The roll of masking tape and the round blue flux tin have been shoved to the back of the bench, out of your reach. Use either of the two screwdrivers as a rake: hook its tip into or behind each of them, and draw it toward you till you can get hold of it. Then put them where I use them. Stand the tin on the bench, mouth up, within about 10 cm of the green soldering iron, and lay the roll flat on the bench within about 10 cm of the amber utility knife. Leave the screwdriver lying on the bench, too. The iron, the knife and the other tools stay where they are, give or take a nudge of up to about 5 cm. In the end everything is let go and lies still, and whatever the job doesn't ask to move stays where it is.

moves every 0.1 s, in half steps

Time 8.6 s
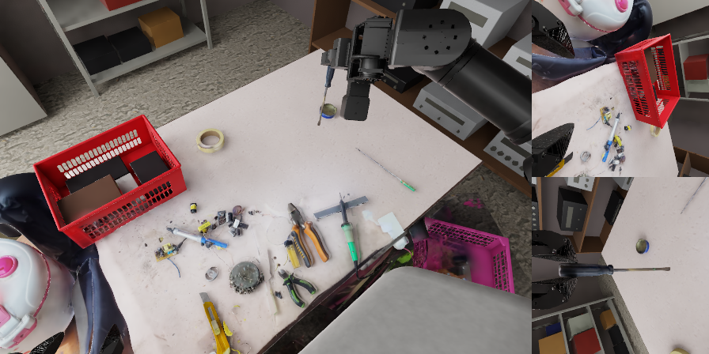C555 R544627427493564576401488501020e608592319 L416670281491560580599498514092e471657176

R553594600523520507490e488554498
R562592598530516503490e489562497
R566588587534510498490e490566493
R560580571538502493490e491566489
R546568549539492489490e492564485
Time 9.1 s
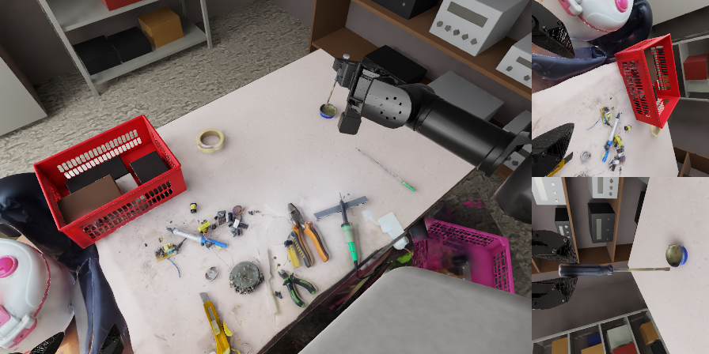C555 R558643450499536593401486504020e605606318 L416670281491560580599498514092e471657176

R530562526534486483490e495560484
R512554508531482482490e495552482
R497546495526480485490e495544484
R492540485517482486490e498534487
R493526488509488490490e500520492
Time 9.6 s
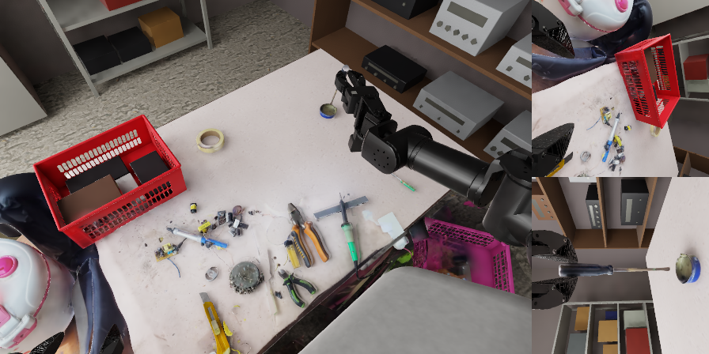C555 R559653451487514598401500487020e604617314 L416670281491560580599498514092e471657176

R497512495503496497490e499510496
hold
hold
hold
hold
R498512499
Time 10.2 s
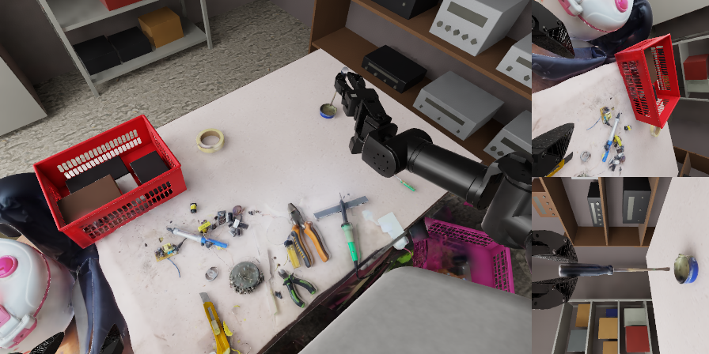C555 R559654451486513598401501486020e604618313 L416670281491560580599498514092e471657176

R498522499
R498530499
R500532500
R500528494498500499490
R499522489494500498490
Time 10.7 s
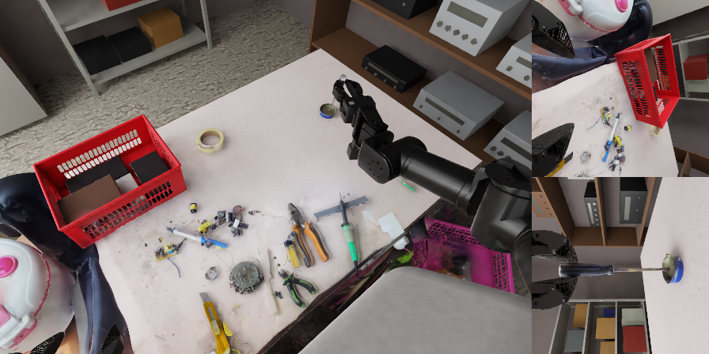C555 R559660450486514598401501486020e601620313 L416670281491560580599498514092e471657176

R499508481490500499490
R504496474486502498490
R502488471484500499490
R496486472485500500490
R497488474485500500490
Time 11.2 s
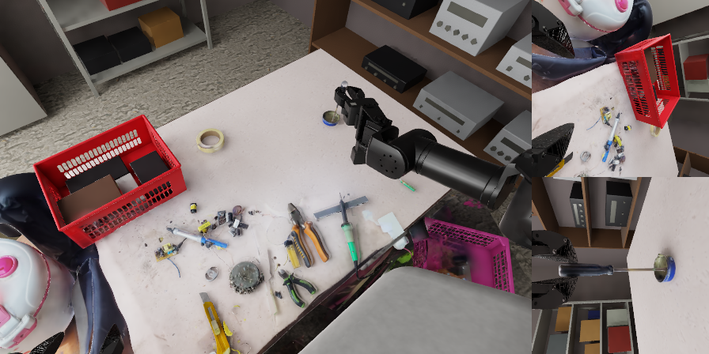C555 R559661444488528595401500487020e610615312 L416670281491560580599498514092e471657176

R496490472484500499490
R500488473486500498490
R499486475486500498490
R500492473484502499490
R500490473485502500490
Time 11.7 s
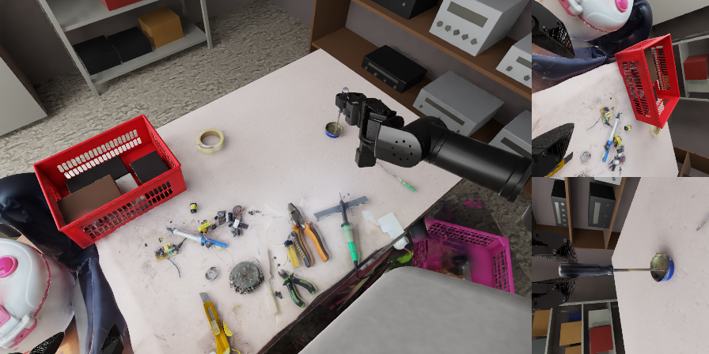C555 R559661436489542590401500488020e616610311 L416670281491560580599498514092e471657176

R500492473485500500490
R502496473484500499490
R501494475484502497490
R501492475486502498490
R500494473485500500490
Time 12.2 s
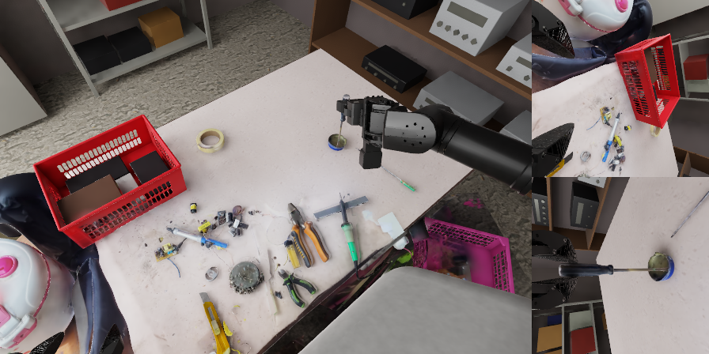C555 R559662429491556583401501489020e619606311 L416670281491560580599498514092e471657176

R504498474484500499490
R501498475484502497490
R501498475486502498490
R499500475485500500490
R500502473485500500490
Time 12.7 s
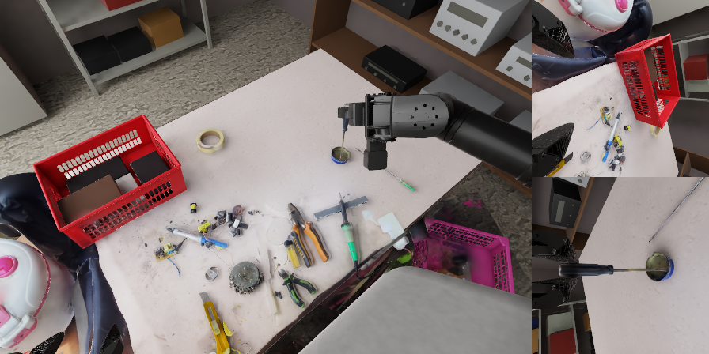C555 R559664421492568573401501489020e619603312 L416670281491560580599498514092e471657176

R503470490492502500490
R501440504496500499490
R480408504511492505490
R458396494522486509490
R451412477526480510490
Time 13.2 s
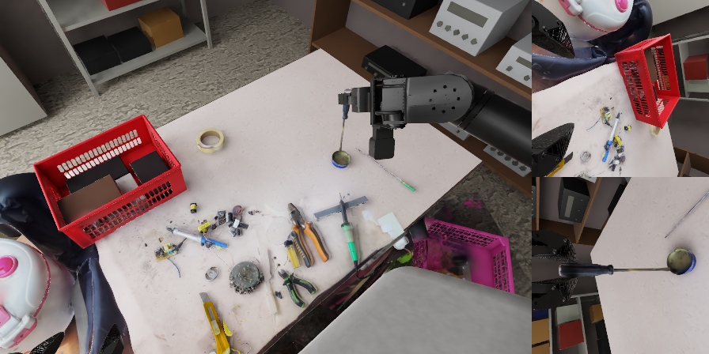C555 R555646419486562577401499483020e622598311 L416670281491560580599498514092e471657176

R450424472526478510490
R475464480515488507490
R492490491504496501490
hold
hold
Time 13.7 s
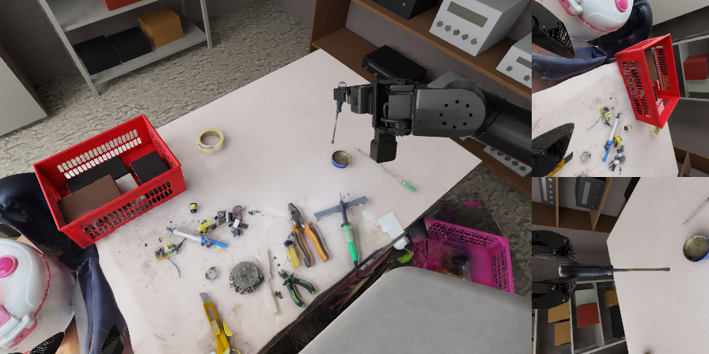C555 R550640416478555581403497475020e627598308 L416670281491560580599498514092e471657176

hold
hold
R494500506501500502490e495502503
R473506519502502507490e479512513
R441516534505504512490e454526528
R409528545505504516490e428538537
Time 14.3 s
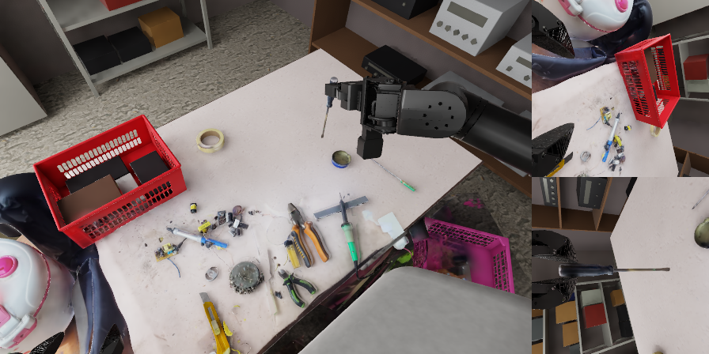C555 R542640422477551583403492478020e620601311 L416670281491560580599498514092e471657176

R389538550504504520490e407546539
R371544546506506521490e389552535
R359548537508508521490e377554527
R348552519510506522490e368554516
R348550504511504520490e363552502
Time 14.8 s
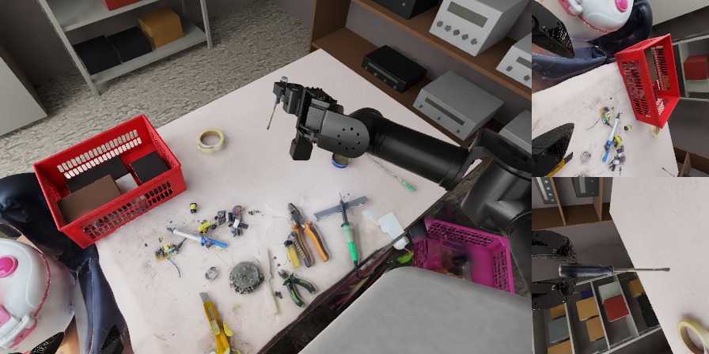C555 R509649432473537589405475482020e592613318 L416670281491560580599498514092e471657176

R352546486510502516490e366548488
R362536473510502514490e375540479
R378526463510502514490e389532473
R397518460510500509490e407524470
R423512466508500507490e431516473
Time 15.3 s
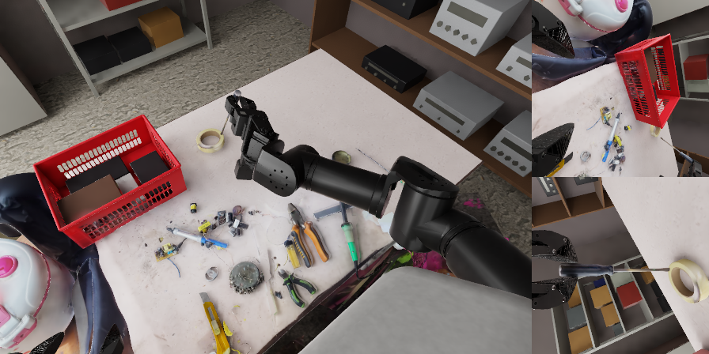C555 R478654425471525592408466480020e564621313 L416670281491560580599498514092e471657176

R456506478505500506490e459508483
R485506489e487504494
R499502498
hold
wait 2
R500514500
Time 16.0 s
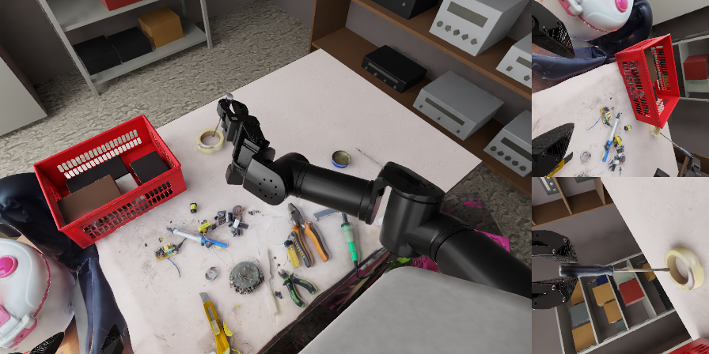C555 R474655423470523593409465479020e560622311 L416670281491560580599498514092e471657176

R500524500
R499532498
R498532499
R501530498499502498490
R506528495497504497490
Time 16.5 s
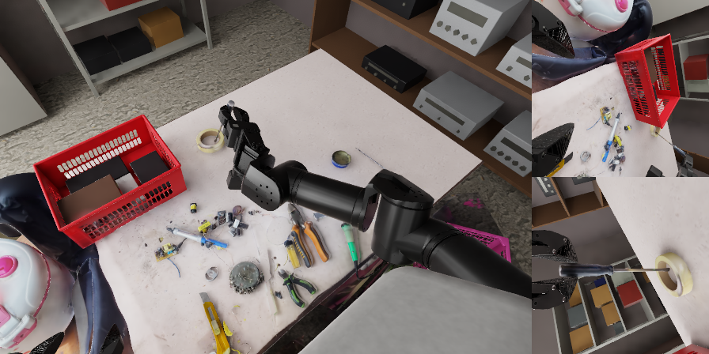C555 R475662423471524593408465481020e556624309 L416670281491560580599498514092e471657176

R512514487495510496490
R520502483493516496490
R520496483493518496490
R522496484492518493490
R520494483492518493490
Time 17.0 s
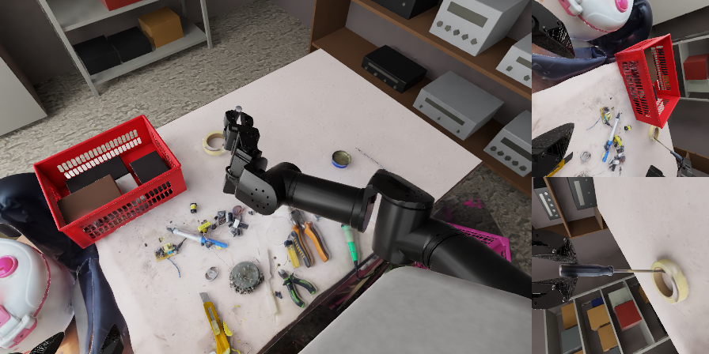C555 R481663420487531594405469498020e556624309 L416670281491560580599498514092e471657176

R517492484494516494490
R519494485494514494490
R518494482494512494490
R522494484494508492490e514486515
R524494484495506490490e520484517
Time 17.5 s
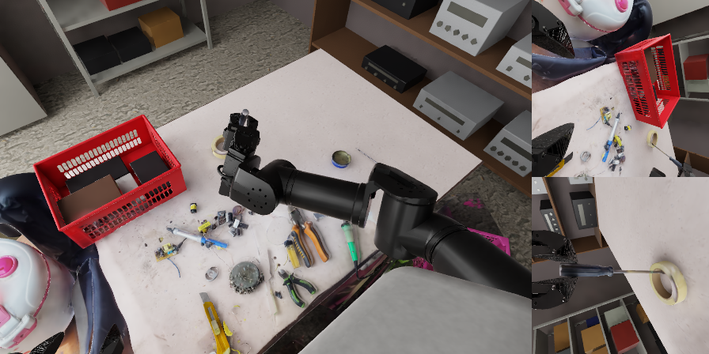C555 R486662415500538593404475510020e558622311 L416670281491560580599498514092e471657176

R523492486497502489490
R520494483497500489490
R522496484498500487490
R522496484498498487490
R522496484497498489490
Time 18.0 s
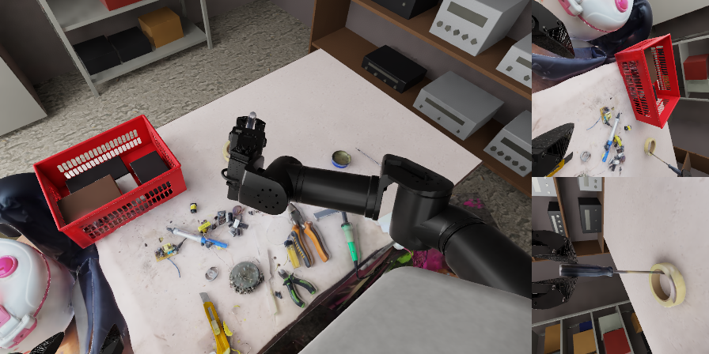C555 R492661411505540592402486511020e564620314 L416670281491560580599498514092e471657176

R524496484497498489490
R522496482498498487490
R522498482498498487490
R520498481497498489490
R522498482497498489490
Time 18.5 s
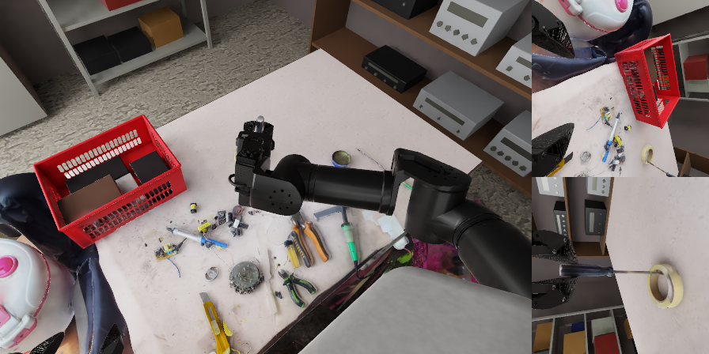C555 R497661406508541591401496510020e571619316 L416670281491560580599498514092e471657176

R522498482498498487490
R524500482498500487490
R522500482497500489490
R522500482497498489490
R522500484498498487490
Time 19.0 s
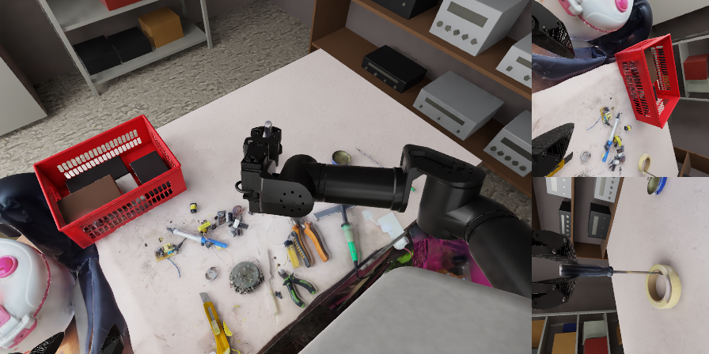C555 R503661402511542590401507509020e576617317 L416670281491560580599498514092e471657176

R522502482498498487490
R522502482498498487490
R524502482497500489490
R524502484497500489490
R522502482498498487490
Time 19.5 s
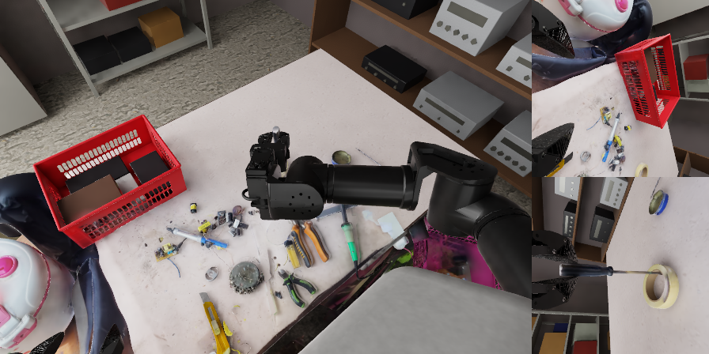C555 R509661397515543589402518508020e580616318 L416670281491560580599498514092e471657176

R522504482498498487490
R522504482497498489490
R519496485497500489490
R519488487499500489490
R503454497495498494490
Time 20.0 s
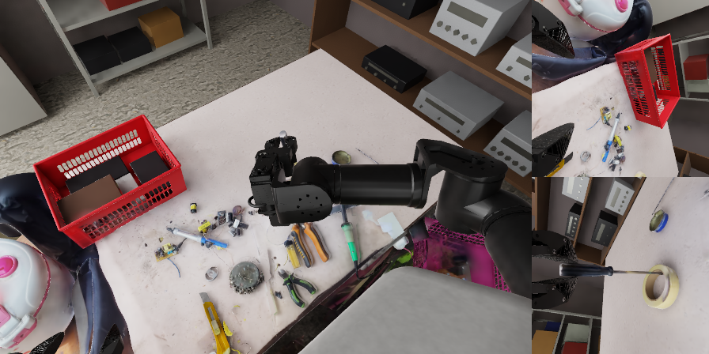C555 R513661393519544588404528506020e583613319 L416670281491560580599498514092e471657176

R494426506492498500490
R493410515481498507490
R502424513470498510490e513426521
R508432515465498510490e512424516
R510438516466498508490
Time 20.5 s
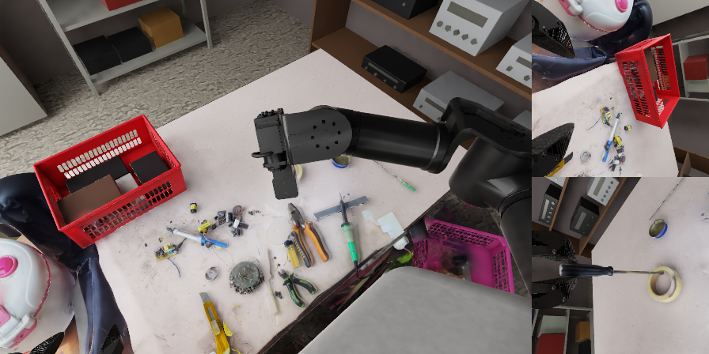C555 R513645394514566574403524497020e585599323 L416670281491560580599498514092e471657176

R510448514466500508490
R509454511469500507490
R501470509482500505490
R498486506e496480501
hold
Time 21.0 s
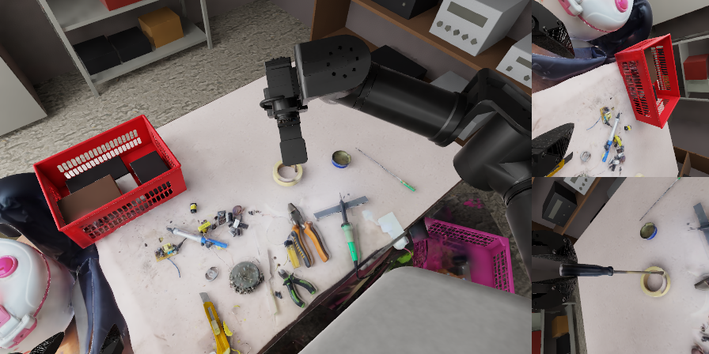C555 R515639396511578561402519493020e583591324 L416670281491560580599498514092e471657176

hold
hold
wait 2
R491524483491498501490e494510500
R468588434465496504490e476536497
R442658367435492507490e455570490
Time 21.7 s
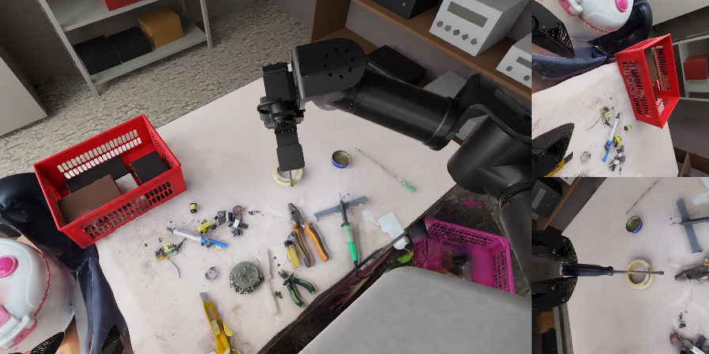C555 R510650387507588548402515488019e581595323 L416670281491560580599498514092e471657176

R427688313415490510490e443596483
R428670290410492514490e442602472
R437628307420494515490e453590469
R460576371448496511490e470560476
R483530447478498504490e487526488
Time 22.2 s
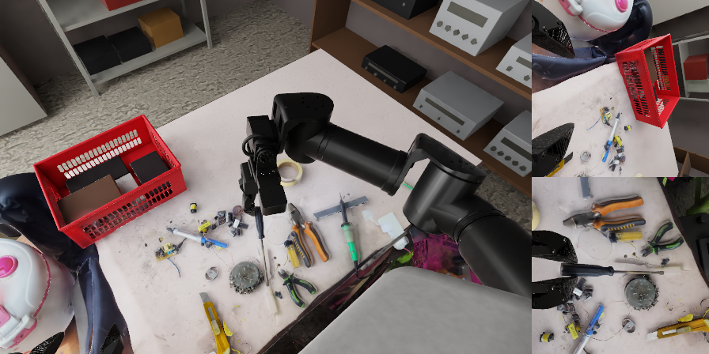C555 R496681346496599489403494478019e570614318 L416670281491560580599498514092e471657176

R497506489
hold
hold
hold
R499508498
R498518499
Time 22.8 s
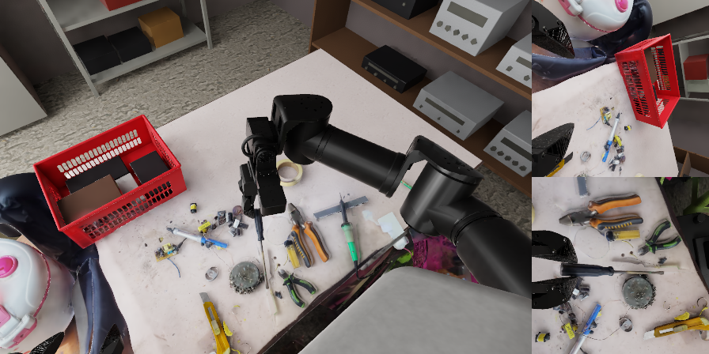C555 R496682345496599488403493478019e569614318 L416670281491560580599498514092e471657176

R499528498
R501530498e503490505
R501530496e502486507
R509528505
R507528504
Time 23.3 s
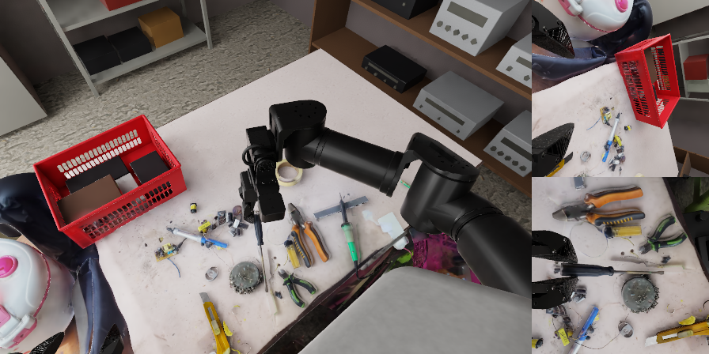C555 R496688345496599488403493478019e568613318 L416670281491560580599498514092e471657176

R502528501
R499530498
R501530496
R501530498
R501532498
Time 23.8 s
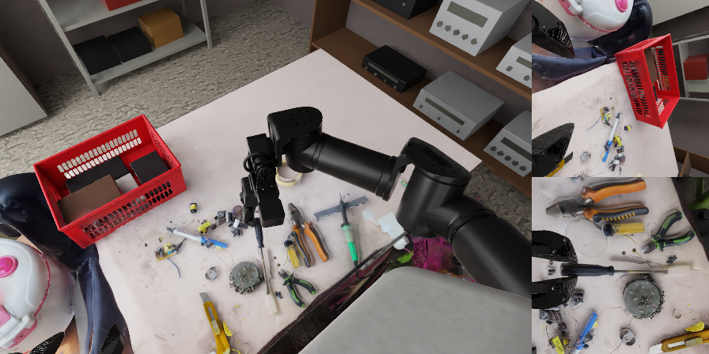C555 R495695346496599488403493478020e566615317 L416670281491560580599498514092e471657176

R501530496e494500498
R503530497e496500499
R504528501
R504528501
R502530499
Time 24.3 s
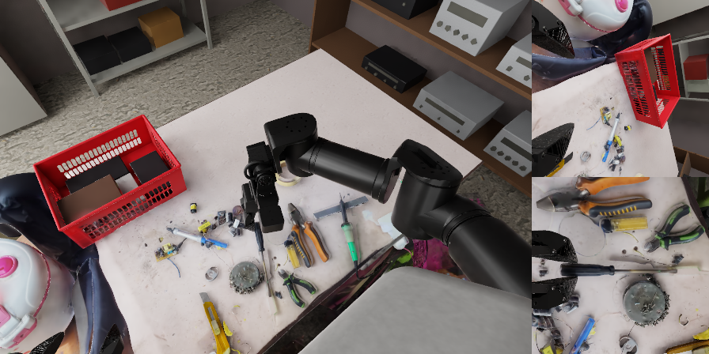C555 R495702346495599488403493478019e564615316 L416670281491560580599498514092e471657176

R503532497
R501526496
R501522498
R501512498500500500514
R502506499501500498513
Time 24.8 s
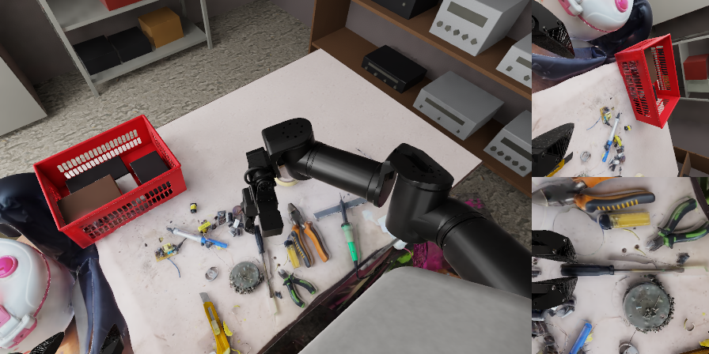C555 R495706345496599488403493478023e561616315 L416670281491560580599498514092e471657176

R502506499501500498512
R502504499500500500505
hold
hold
hold
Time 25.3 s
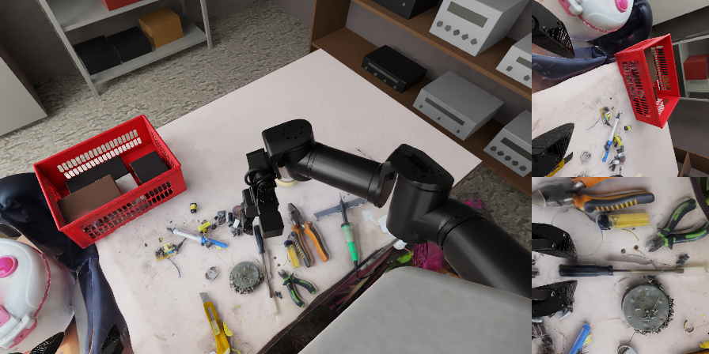C555 R496706345496599488403493478031e563616315 L416670281491560580599498514092e471657176

hold
R503480503
R506458506
R512432516508504502540
R516418524515506505540
R522428523523506507540
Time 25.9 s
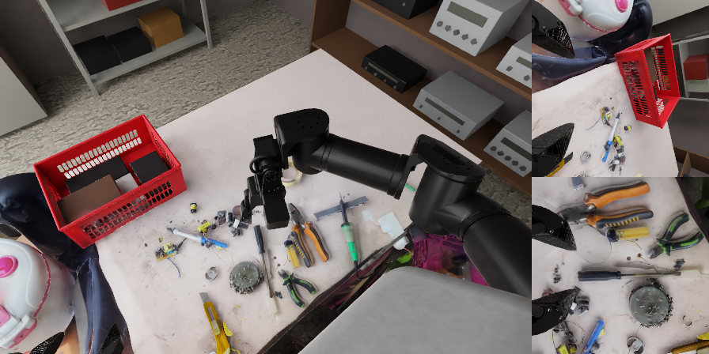C555 R499693349494600495402493482064e574614318 L416670281491560580599498514092e471657176

R523444522529506509529
R524456518529506507518
R524456518527508506510
R512474508515504505500
R504492499
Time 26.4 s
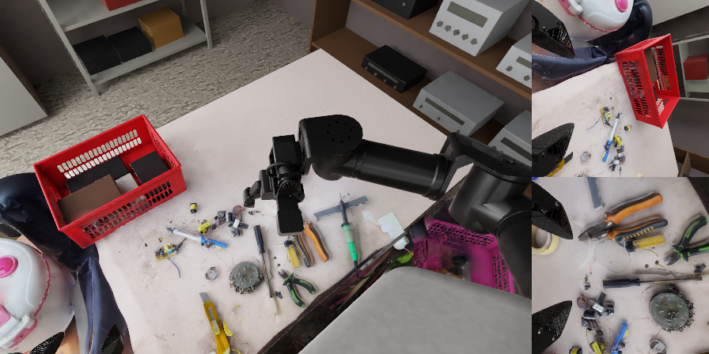C555 R504684354490598516401492486088e590614318 L416670281491560580599498514092e471657176

Re501492502
Re501490502
hold
hold
hold
R507504517502500501500e504496501
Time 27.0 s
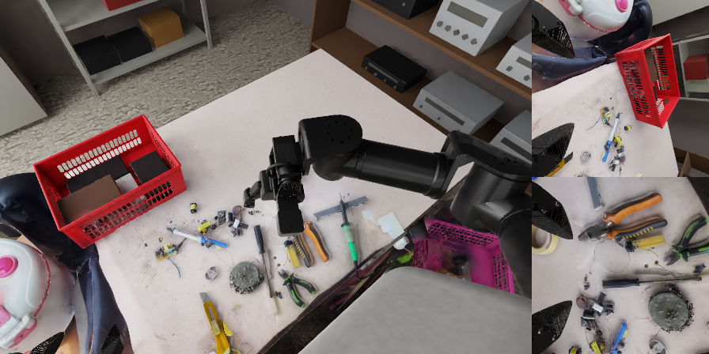C555 R503684354489598516401491486088e591613319 L416670281491560580599498514092e471657176

R525514562510504503500e515494500
R561526621522510504500e530492499
R602534661529512502500e543490496
R643538675528512498500e548490494
R673540666525510493500e548488492
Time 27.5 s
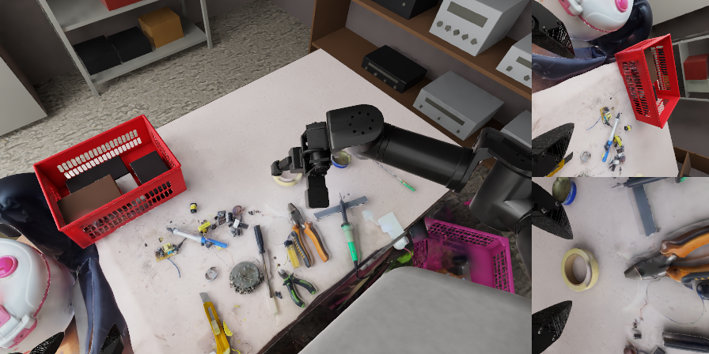C555 R525691388488592537401491489088e598611318 L416670281491560580599498514092e471657176

R694536645522508490500e549488490
R691530608516506488500e545488491
R662524572510506488500e534490492
R603516538502504492500e518494495
R542508513e504498499
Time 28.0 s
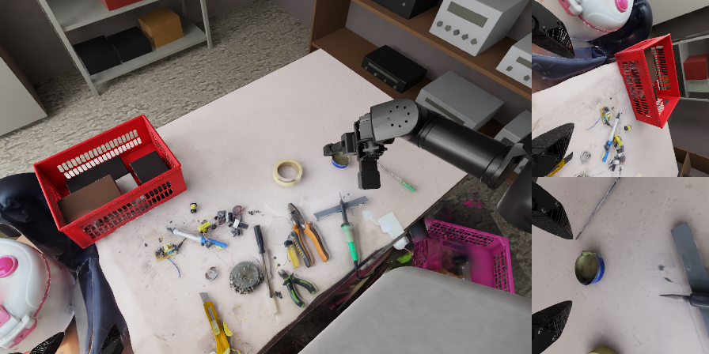C555 R562697408497589546400500493088e607609316 L416670281491560580599498514092e471657176

R507500504
hold
hold
hold
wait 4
R499510502
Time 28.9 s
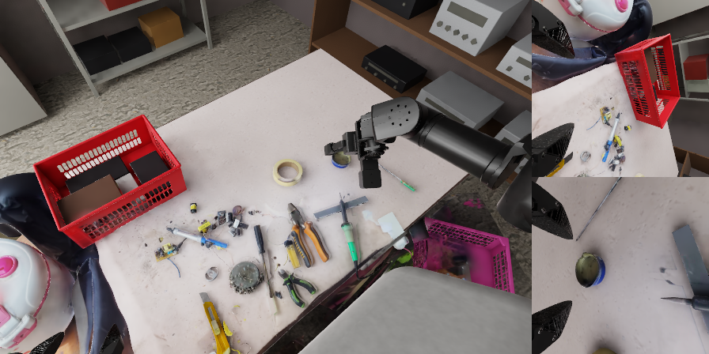C555 R562697409497589546400500493088e606609316 L416670281491560580599498514092e471657176

R498520506
R500528506
R501530504
R501532502
R500532500
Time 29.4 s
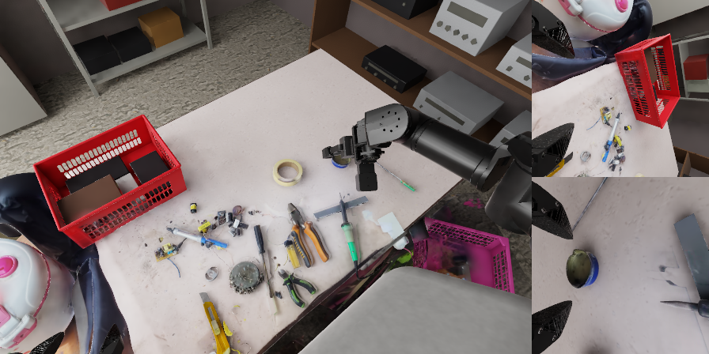C555 R561703410497589546400500493088e603611317 L416670281491560580599498514092e471657176

R502526499
R502522499
R502512501501500498460
R502506499501500498460
R502502501500500500460
